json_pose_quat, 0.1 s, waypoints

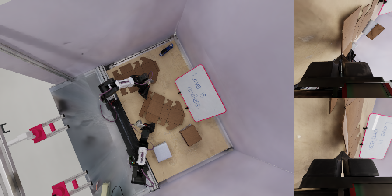R 246 -66 47, 61 54 -58, 62 14 77, 0. L 293 162 71, 22 -73 -64, 53 -47 71, 2. Camera 236 43 1490, 4 8 -100, 89 -45 0
{"right": {"position": [0.246, -0.066, 0.047], "rotation": [0.118, 0.486, 0.744, 0.443], "gripper": 0.000}, "left": {"position": [0.293, 0.162, 0.071], "rotation": [0.421, 0.856, 0.299, -0.019], "gripper": 0.002}}

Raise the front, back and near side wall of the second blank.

{"right": {"position": [0.270, -0.047, 0.064], "rotation": [0.116, 0.487, 0.739, 0.450]}, "left": {"position": [0.294, 0.161, 0.071], "rotation": [0.424, 0.856, 0.296, -0.020], "gripper": 0.000}}
